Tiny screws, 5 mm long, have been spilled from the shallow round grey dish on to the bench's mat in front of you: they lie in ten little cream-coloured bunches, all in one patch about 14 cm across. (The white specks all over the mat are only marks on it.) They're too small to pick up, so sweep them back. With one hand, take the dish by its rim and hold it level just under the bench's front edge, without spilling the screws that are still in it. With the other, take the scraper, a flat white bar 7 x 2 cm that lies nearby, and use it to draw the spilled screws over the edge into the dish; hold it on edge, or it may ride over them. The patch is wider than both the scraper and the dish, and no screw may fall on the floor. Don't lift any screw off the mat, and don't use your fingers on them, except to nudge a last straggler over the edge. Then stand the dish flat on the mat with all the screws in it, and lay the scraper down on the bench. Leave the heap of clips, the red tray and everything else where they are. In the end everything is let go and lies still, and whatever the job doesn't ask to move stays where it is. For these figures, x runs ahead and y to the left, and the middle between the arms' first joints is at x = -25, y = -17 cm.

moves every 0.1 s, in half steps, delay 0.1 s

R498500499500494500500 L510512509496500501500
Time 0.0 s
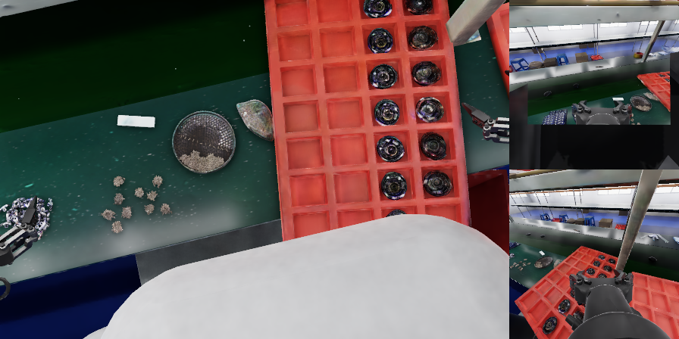C580 R586717323452559565581500559090e584696195 L401715279506558581600499494089e430674138

R496500499501488498500 L518522518494500500500
R496500499499482498489e564460496 L535532531492500500500
R495498496499478498489e580444497 L540542539487500500500e431512527
R500506492495474494492 L548542543487502500500e360468529
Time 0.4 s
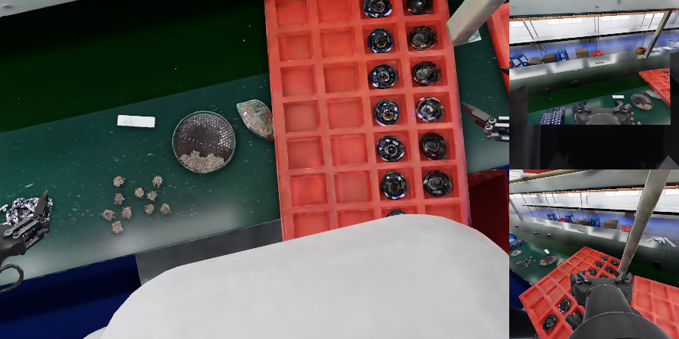C580 R584716323447559561575500566085e590693195 L404721283504563578600499495089e424676142

R499504496497474495489 L547548537487504500500
R496500499499474498491e570448517 L547556533485504500500
R496498499499476498494e575438516 L544554536485502500500e360474590
R502506494495482494500 L532538524489502501500e400480575
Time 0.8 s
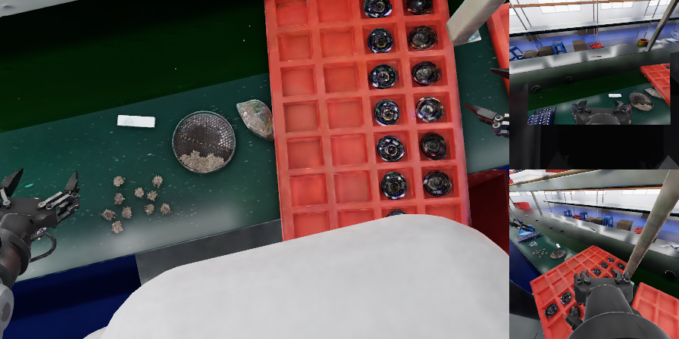C580 R583716322438560550562498579072e603684198 L413730292504569572600498495089e398671152

R499504496497482495491 L532538524489502503500
R495500496499478498491e554446522 L536544534487500500500
R494500498499476498493e564432530 L542548542485502500500e430514615
R500506494495482494500 L527536527489502501500e449504587
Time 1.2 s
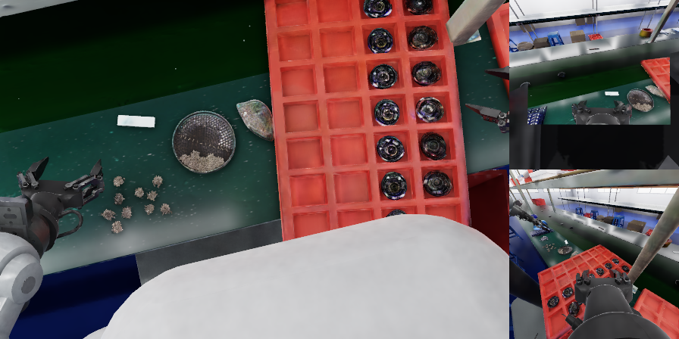C580 R582716321432561541550498586064e612675202 L420738298504575565600498496089e382672169

R499504496497482495491 L527534529491502503500
R495500496499478498492e545446537 L534544533489500503500
R496500499499476498494e552432543 L540548541487500502500e480526609
R501506496495482494500 L529536529489502501500e484512583
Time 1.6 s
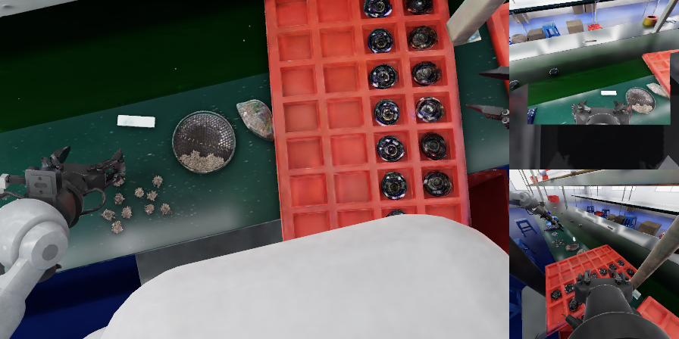C580 R581716321428563531537497593056e621666207 L427747304503581559600499496089e376676187

R499504496497480497491 L526532533491502502500
R495500496499478498491e533448543 L528538531489500501500
R498500501499480498494e535436544 L531536530491500502500
R499504496497482495500 L520530525493500502500
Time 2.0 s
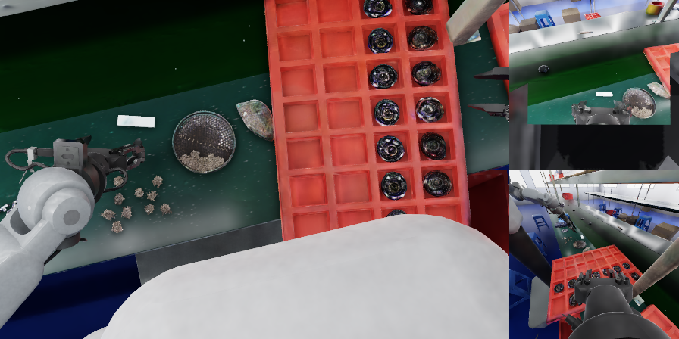C580 R581716320426564520524497597048e627657214 L433754310503585553600499496089e375680202

R501504496497490497500 L514522515494500500500e496498547
R497500497499486498491e519454533 L509518513e494494542
R495500496499482498491e523442542 L509516513495500503500
R499504498497482495494 L509516511
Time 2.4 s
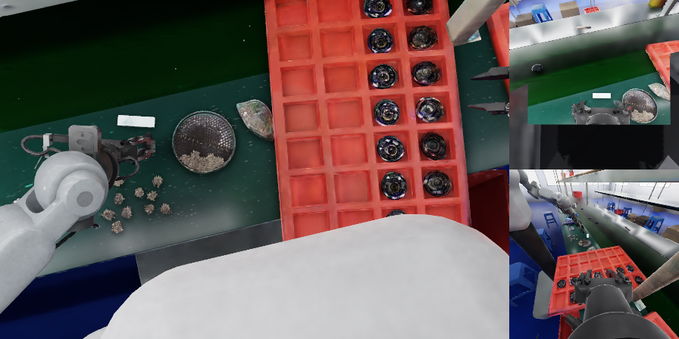C580 R580716319425565512514497599043e631649220 L436758313503587550600499496089e375681211

R499504498497486497500 L509510511e494492534
R499500498499488498500 L504510507498500501500e485480535
R498500499498492499500e509462526 L501506504
R496500499499480498491e512450552 L499504504
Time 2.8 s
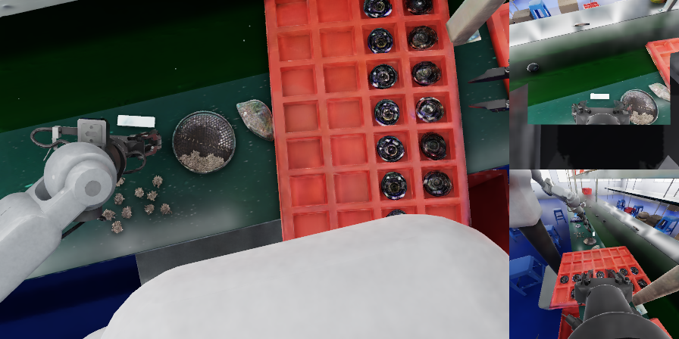C580 R580715319425566504504498600039e633643228 L438760315502588548600500496089e374680217

R497504491498464493491 Le487478521
R493500496497462495486 Le482470526
R492498500497466495490 L496500501
R496500501499476496493
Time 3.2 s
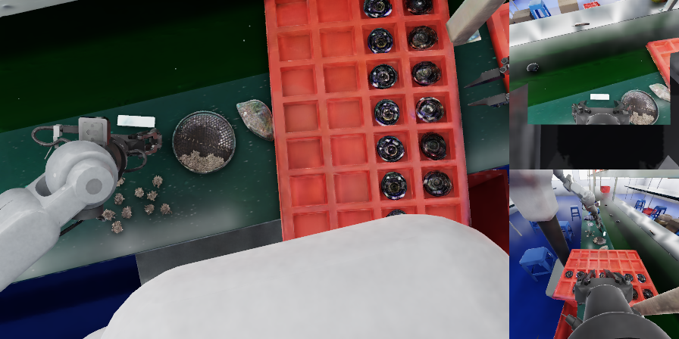C580 R579715318428568488483499598027e634636239 L438760316502588548600500496089e372677221

R496502501499484498500 Le487474521
R499504496498494499500 Le485474523
R501504496 L496500501
hold
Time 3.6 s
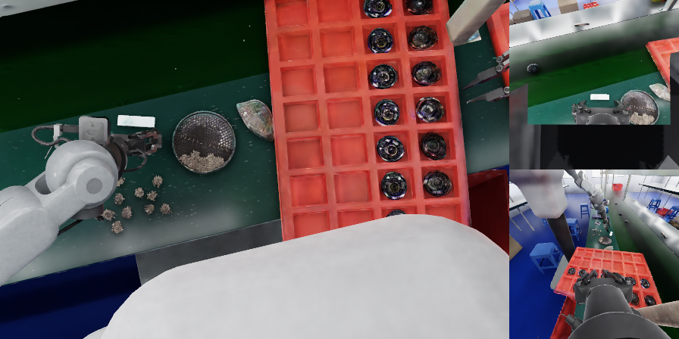C580 R578715318430569481473500596022e634632247 L438760316502588548600500496089e371675223

hold
hold
hold
hold
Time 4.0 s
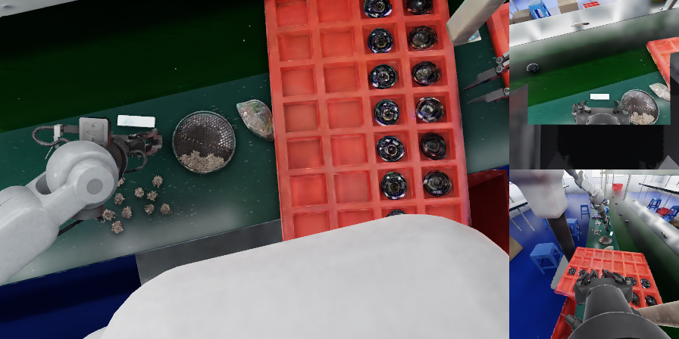C580 R578715318430569481473500596022e634632247 L438760316502588548600500496089e371674223

hold
hold
R490502499498502499500 L499506504
R482506499496506501500 L500512508
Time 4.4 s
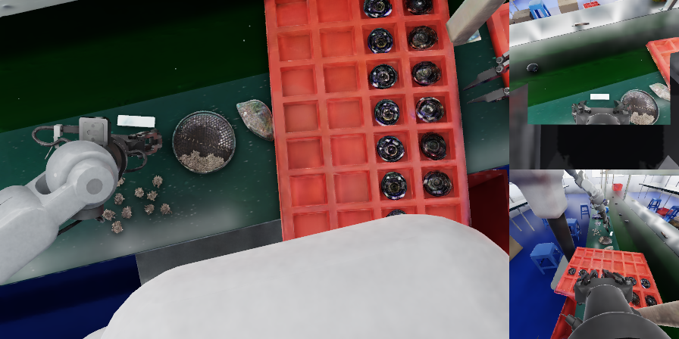C580 R578715318430569481474500597022e634632247 L438761316502588548600500496089e371674224

R461512492488510505500 L503524520498502499500
R445516490484516506500 L505534526499504498500e504494537
R435520487482516505500 L499534523e499488537
R431520486483516507500 L494530513
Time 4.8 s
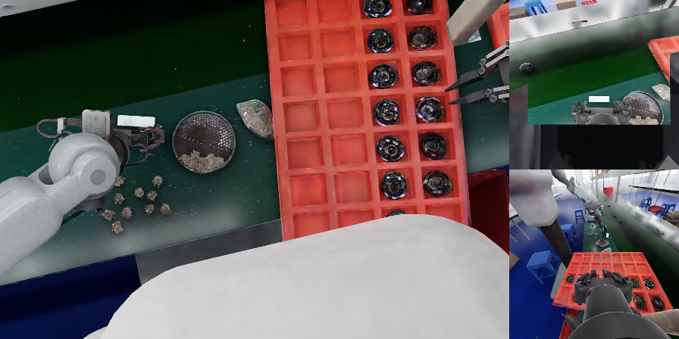C580 R570717318426565483484507598022e634631247 L438766319504588547600499495089e372674227

R431522486481518507500 L503520505
R432522484481518507500 L502514501
R430520483481518507500 L502506499e497486518
R432522484481518507500 L502504499e494482519
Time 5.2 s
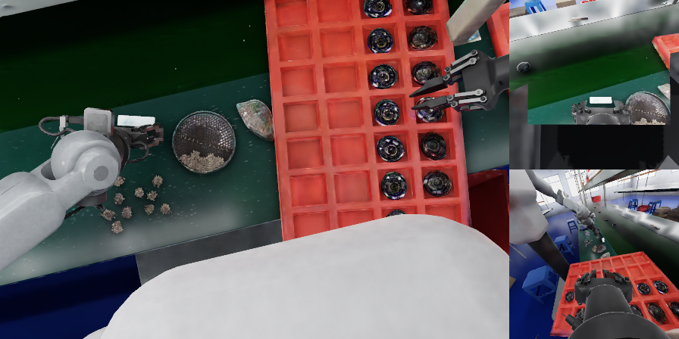C580 R556721317421559487497518598022e634631249 L438769320503588547600499495089e372674230

R432522484481516507500 L499500502501502502460
R430522483481516507500 L500500500499502502460
R430522483481518507500 L502500499500500500460
R430522481481518509500 L501502498500500500460
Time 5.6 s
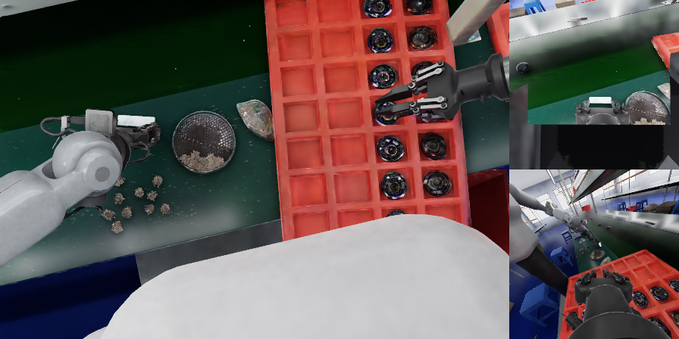C580 R543725315416554492510531595022e633630253 L438769321503588547600500494071e372671232

R430522481481516509500 L502498499500500500460e495482515
R430522481479516506500 L502496499500500500460e494480519
R429522481479516506500 L505480497500504500490
R429522481481516507500 L509466498502506499490
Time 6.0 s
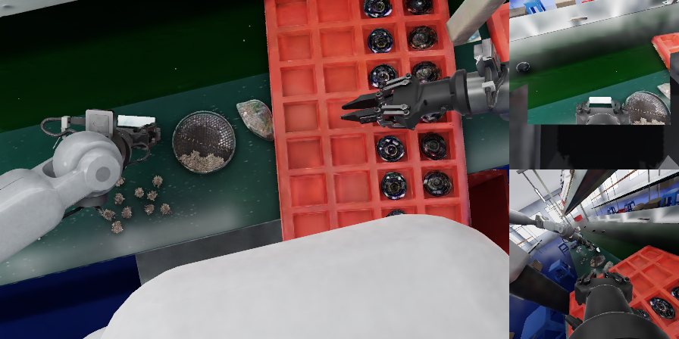C580 R529729314412548498521543587022e632630259 L438769320503588547600499494071e371669234

R429522479481516507500 L516462496507514496490
R429520479481516507500 L519466491511524493490
R429522479481516507500 L520476481511530491490
R429522479481516507500 L521482479513534491490e476460476
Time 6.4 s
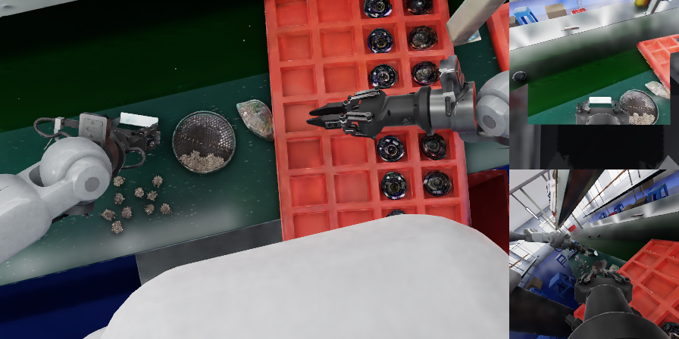C580 R516732313410543505531555578022e629630267 L441763319513585551598497481071e367664231

R428522476479516506500 L523486478513536491490e478460477
R428522476479516506500 L521486477513536491490
R428522476481516507500 L520486477514534489490
R426522476481516509500 L519486479514534489490
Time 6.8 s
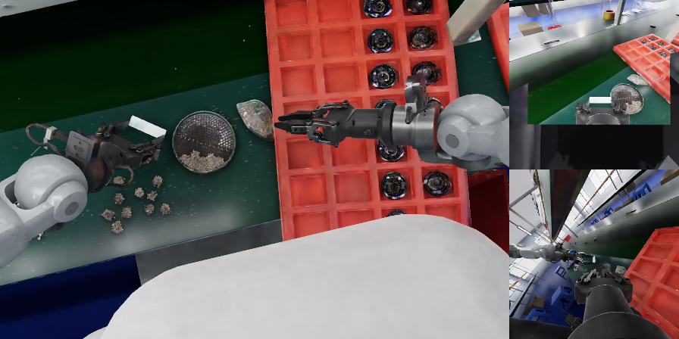C580 R503736312409540514539566565022e624634278 L446759315532578553589493456071e363657225

R426522474479516508500 L516488480513536491490
R426522476481516507500 L516488482513536491490
R424520475481516507500 L514490481513534491490
R424518475481514509500 L514490481515534492490
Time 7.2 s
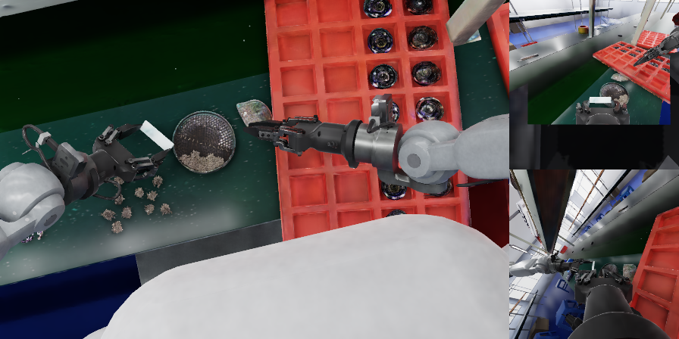C580 R490741311410537522543575550022e616641289 L451757310552570549574492433071e361653222

R424518475481514509500 L514490481516534490490
R425520478481516509500 L514490481514534489490e500506492
R423520477481518509500e457570518 L511492483513532491490e501510496
R423520477481516509500e458574508 L512490487513530491490
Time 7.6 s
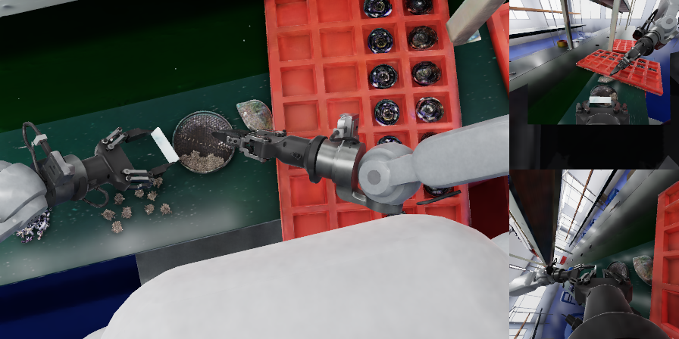C580 R476744309411535530544583533022e608651296 L455754305569560540553496415071e361653221

R453512482488508505500 L508494494507518496490
R461512484493506504500 L502496501504508499490
R461514490493508504500 L505494497505508497490
R457512483491506503500 L507494498503508497490
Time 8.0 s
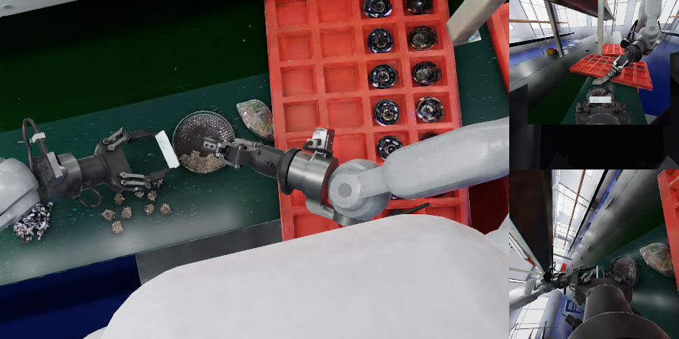C580 R467747307413535535544587523022e602660297 L456753303575556535543499410071e361654222

R465510483496504501500e487540488
R473510486e495536482
R479512487
R482510490
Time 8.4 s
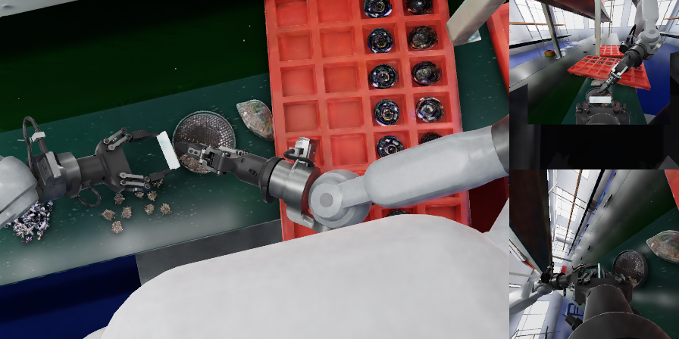C580 R461749305414535536544588519022e598667296 L457753303576556533540499409071e361654222

R484506491
R488506492e503520482
R489506495e506522479
R493506496
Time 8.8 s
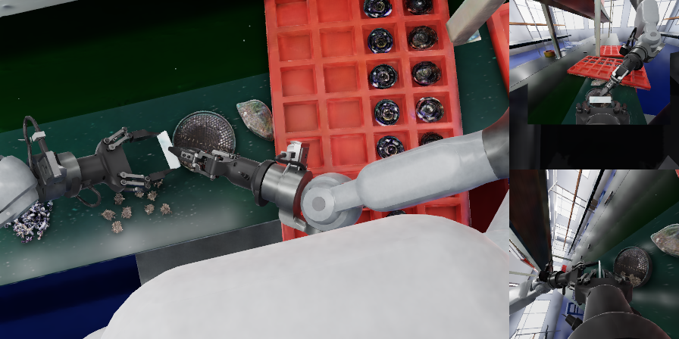C580 R458750304413535536543588520022e597671295 L457753303576555533540499408071e361654222

R495508496
R491504495
R493502496e503512489
R495500496e506510487
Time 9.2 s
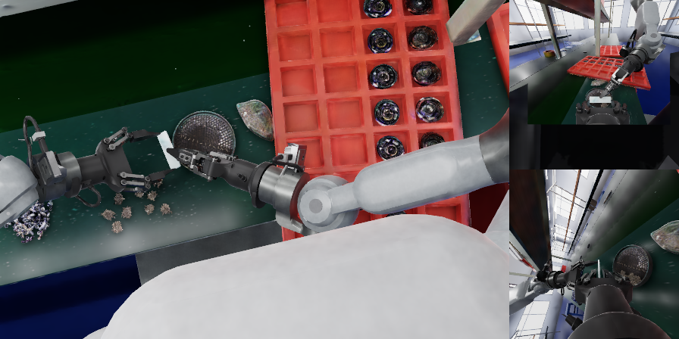C580 R457751303413535536544588519022e597673293 L457753303577555533540499408071e361654222

hold
hold
hold
hold
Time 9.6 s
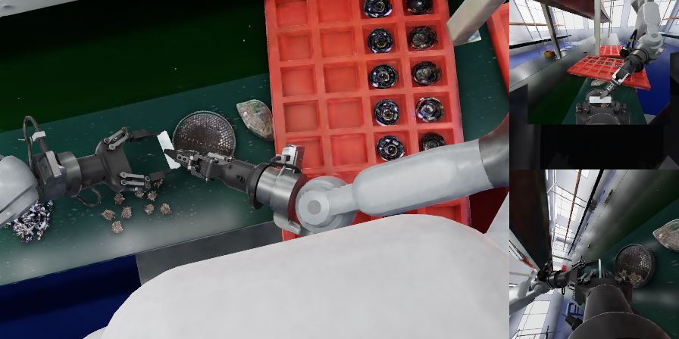C580 R456751303413535536543588519022e597674292 L457753303577555533540499408071e361654222

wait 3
R502500501
R504502501
R504502501498500501478
R502500501498500501478e511508483
R501500502500500500486e509508484
hold
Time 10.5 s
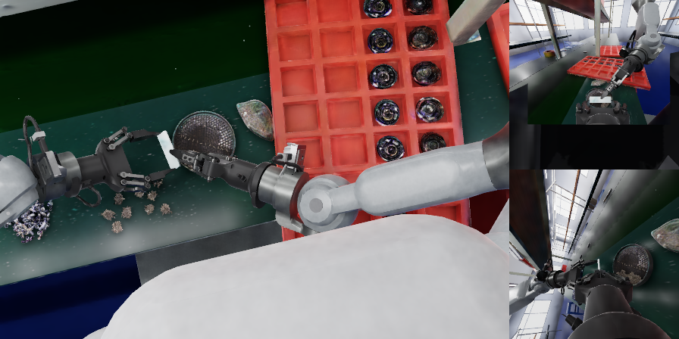C580 R457752303413535535543588519005e598674290 L457753303577555533540499408071e361654222

hold
hold
L498502499500500500516
L498502499500500500516
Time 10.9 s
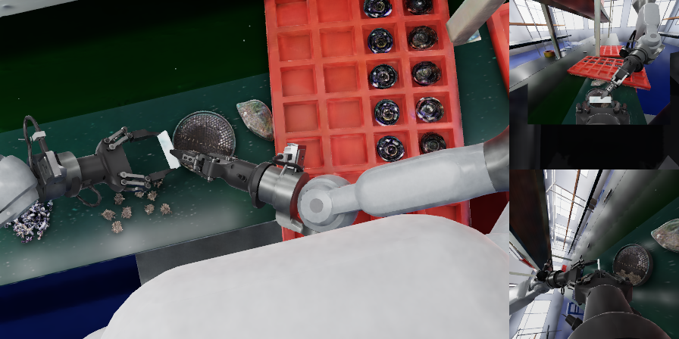C580 R457752303413535535543588519005e599675290 L457753303577555533540499408071e361654222

L498500499500500500514
L500500500500500500505
hold
hold
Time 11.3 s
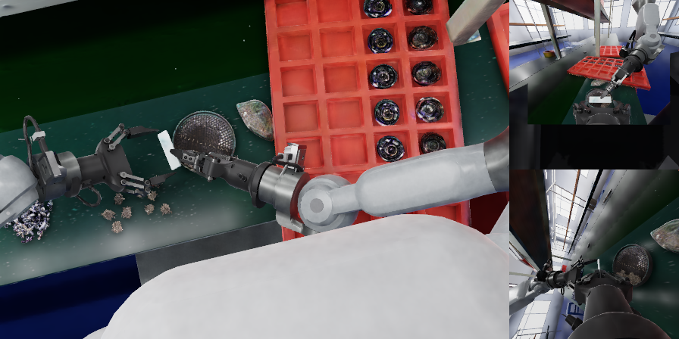C580 R457752303413535535543588519005e599674289 L457753303577555533540499408085e361654222

hold
R506496502 L494498498
R513492504 L489494495
R526484510502498501496 L479486492499496502500
R535478515504496499496 L478480491498494501500
R539484518512488495496 L487486496495486503494
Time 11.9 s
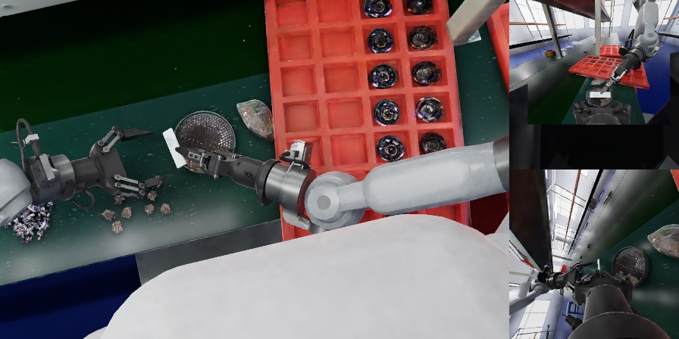C580 R460750304413535535543588520005e602672289 L454751302576556534541499409085e361652220

R537488515517480491496e533460493 L496494501492478506494
R537494517522474488496e528458498 L506498500488472505488
R536498519524474488496 L510502501486470504491
R534498520526472489496 L513504500488470507487
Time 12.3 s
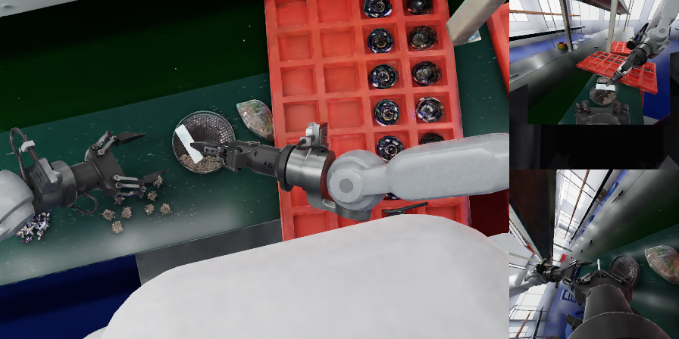C580 R467749306411537525544581537005e608664288 L452751303566562542557495418076e360650216

R535500517526472489496 L512502502488470507491
R534500519527472487496 L515502498486470506488
R535500517525472487496 L516502503488470507492
R532496518524472488496 L518502501488472505488e510532501
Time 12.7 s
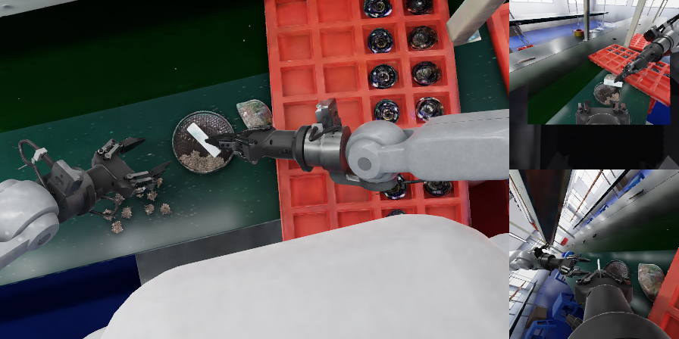C580 R473749308410541513540569560005e611657289 L452753304551570550575492435062e360652216

R534498519526472489496 L516502501488470505491e511536503
R531500515526472489496 L514502502488468507487
R529500515525472487496 L516502501486470506491
R521498513525472487496 L516502503486472504487
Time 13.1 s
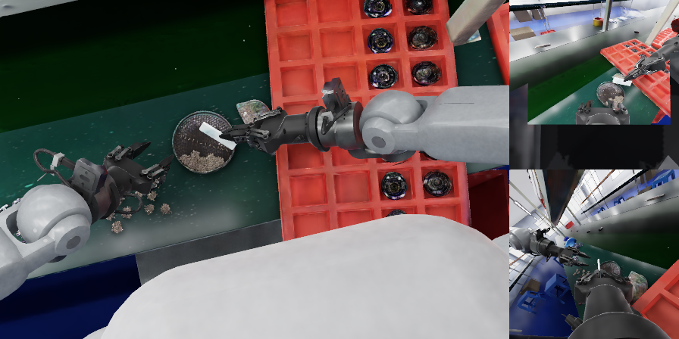C580 R480750309412548502530553579005e612651290 L453755304535577553589491455048e363658218

R515496513524472488496 L513502504488472505491
R512498508524472488496 L513504504488470507488
R512500508524472488496 L514504502488470507492
R511500505524470490496 L513504504488470507488
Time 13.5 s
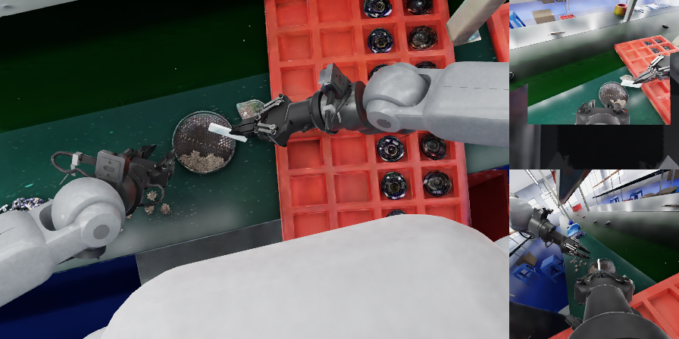C580 R484750311418556494517535592005e612647292 L454756305518584551597492477035e367667224

R509500505524470488496 L511504503488470507491
R509500505524470488496 L511504505488468505487
R506496502524470490496 L508506507490470505491
R502496501514482494496 L507504506493482504494
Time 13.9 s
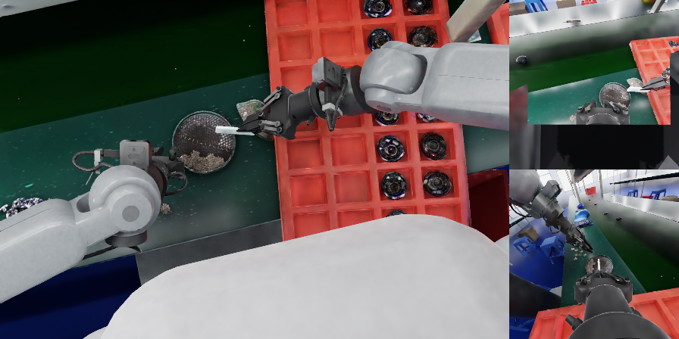C580 R487751312425565488499517598005e611644294 L456757305503589546600496501021e374676231

R500496500512484495496 L505504504495488503494
R505500497515480492496 L499504504495486503495
R504500499515480492496 L504504501495488503500e515506525
R501496496514480494496 L501502502498492501500e506496523
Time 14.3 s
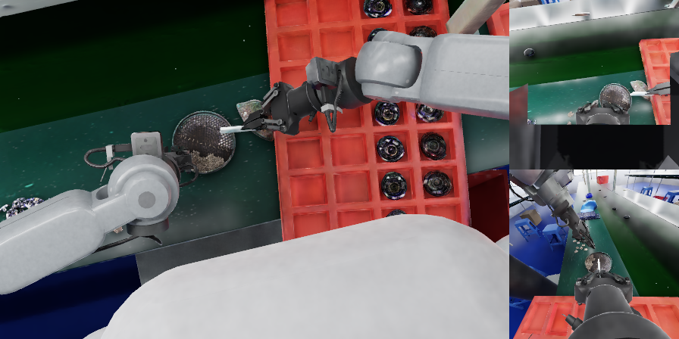C580 R489751313430570486487507599005e610642296 L457758306496591542599499511014e379680235

R503498497514482494496
R499498496507488496496
R497498495502494499496
R497500497
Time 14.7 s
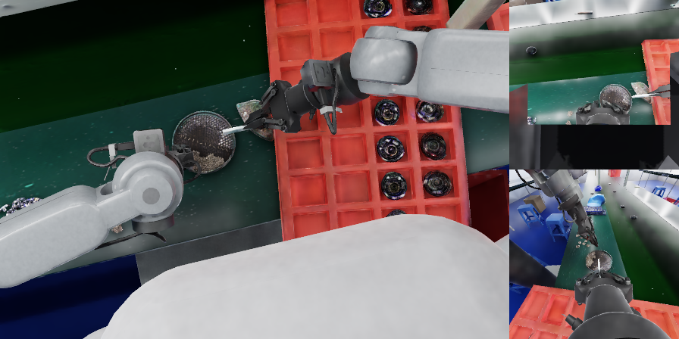C580 R490751313434574485478500598005e609640297 L457758306495591541599499514013e380680238

hold
R497498497
R499498498
R499500498
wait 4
L501506502
L500512506
L498524512
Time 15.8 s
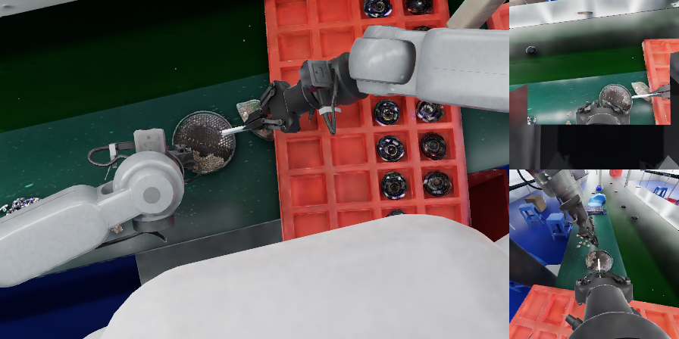C580 R489751313434574485477500597005e609640298 L457759306495591541599499514013e380680238

L498532514
L497532510
L499528504
L500524500
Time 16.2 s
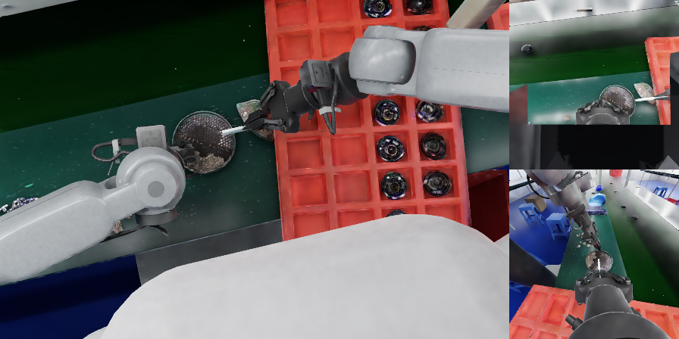C580 R489751313434574485477500597005e609640298 L457764309495591541599499514013e381681239

L501522498
L501514498e500496508
L501510498e500494508
L500502500500500500487
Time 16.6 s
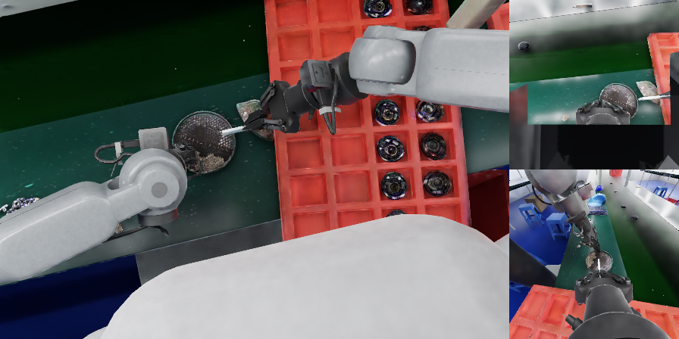C580 R489751313434574485477500597005e609640298 L457768309495591541599499514013e382682239

L500502500500500500487
L500500500500500500494
hold
hold
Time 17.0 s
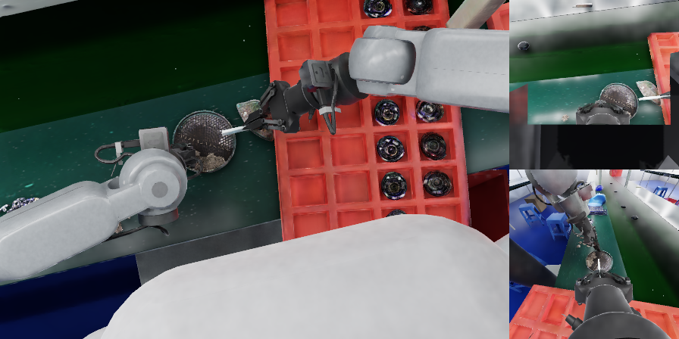C580 R489751313434574485477500597005e609640298 L457768309495591541599499514004e381681240

hold
L500498500
L500494500
L500484500
L500474500
L501472502
L501476504
L501486504
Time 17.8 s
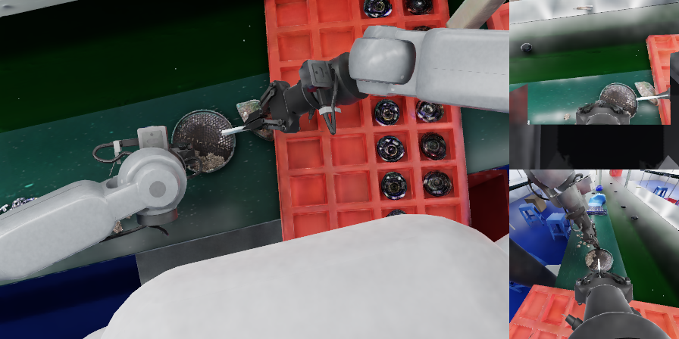C580 R489751313434574485477500597005e609640298 L457764308495591540599500514004e381680240

L499494504
L499496502
L499496502
L499496502
L499496502
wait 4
L498500485
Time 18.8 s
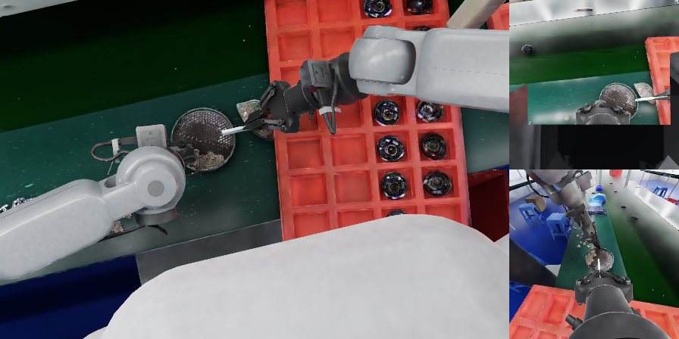C580 R489751313434574485477500597005e609640298 L457763309495591541599499514004e380680240

L494500471
L491502445
R498500499 L488504428
L492504429
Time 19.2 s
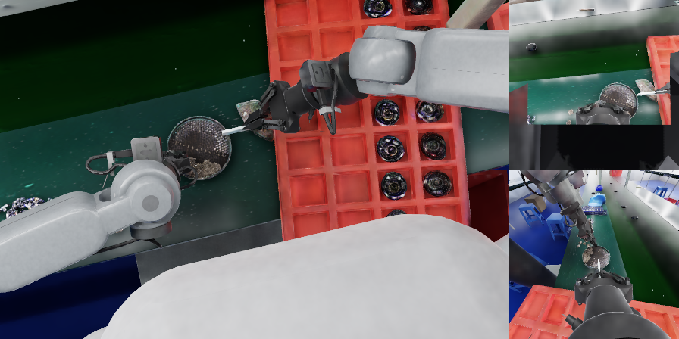C580 R489751313434574485477500597005e608640298 L455762303494591542599500514004e378679236

R485504494 L492502429
R472506490 L491500426
R463508485 L490502420
R447510480 L490502422
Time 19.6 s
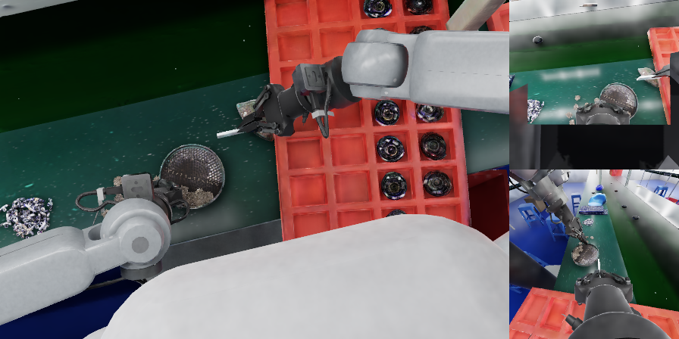C580 R486752312435574485477500597005e606642300 L452762289494591542599500514004e373676227

R435514474 L490502420
R428514468 L490504420
R426514468 L492504421e487486444
R426514469 L490502422e488486442
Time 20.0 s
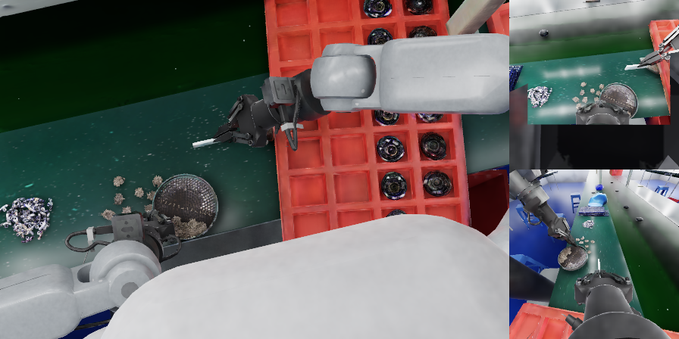C580 R474755307435574485477500597005e599646305 L449762275494591542599500514004e369672218

R427514472 L492500422
R453510482 L496500451
R453510482 L497504447
R443514483 L491502439
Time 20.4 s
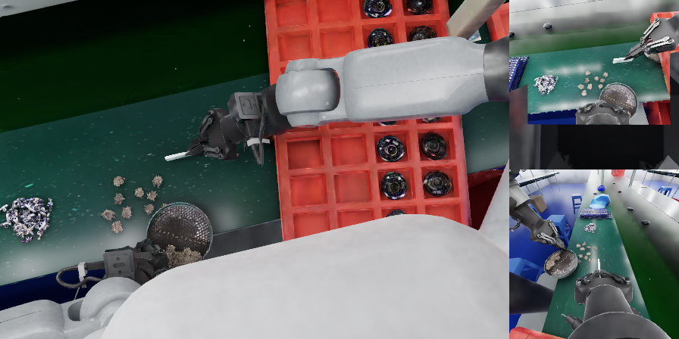C580 R463757302435574484477500597005e589651309 L447762263494591542599500514004e367668209

R427514472 L489504417
R452510479 L495502446
R457512483 L495504446e496484465
R450518485 L492504437e496478459
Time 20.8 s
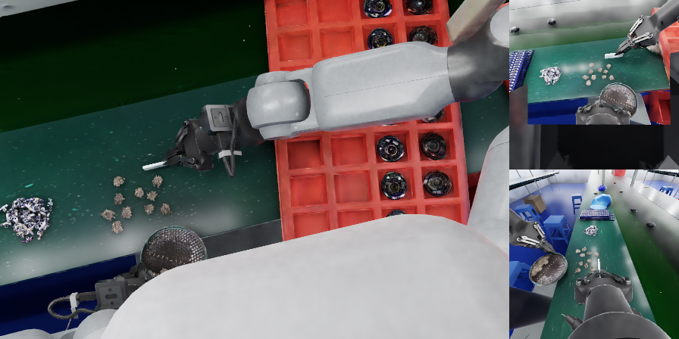C580 R452760298434574484477500597005e581656312 L444762252495591542599500514004e365664204

R455512484 L491506439
R472512488 L497518460
R485518500 L498528470
R491520502 L495548474
